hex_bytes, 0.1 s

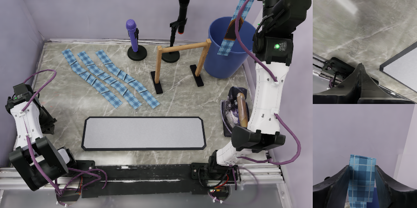R 339 350 635, 7 -37 92, 100 -2 -9, 45. L -391 887 355, -11 99 11, 73 0 69, 0. Camera 980, 5 87 49, 100 -6 0

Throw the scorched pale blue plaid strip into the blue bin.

7BE8658907E88B17EAAEC800800800800800800FFF
